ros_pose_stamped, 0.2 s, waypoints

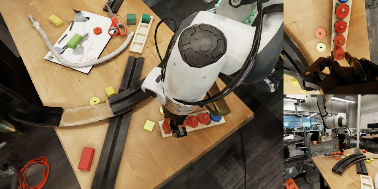R 593 146 56, 0 1 -100, 52 86 1, 36. Camera 781 219 606, -31 -33 -89, -71 70 -1
pose: {position: {x: 0.5925, y: 0.1455, z: 0.0564}, orientation: {x: -0.268, y: -0.964, z: -0.004, w: 0.001}}
gripper: {position: 0.0362}

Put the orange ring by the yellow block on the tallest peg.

pose: {position: {x: 0.5954, y: 0.1452, z: 0.0484}, orientation: {x: -0.268, y: -0.963, z: -0.001, w: 0.000}}
gripper: {position: 0.0003}
